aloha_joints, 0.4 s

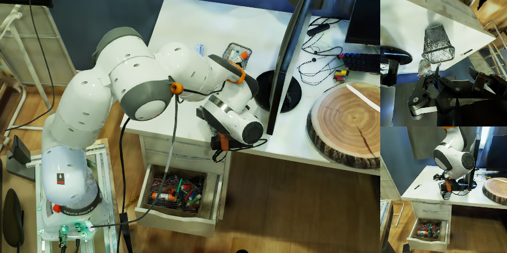R joints -1 24 15 -129 69 130 -131, 467 267 160, -12 77 -63, -99 -1 17, 88. Camera 183 -659 1476, 12 55 -83, 98 -21 0
[-0.025, 0.424, 0.255, -2.253, 1.198, 2.272, -2.280, 1.00]

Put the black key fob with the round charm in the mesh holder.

[0.158, 0.318, 0.290, -2.356, 1.138, 2.524, -1.916, 1.00]
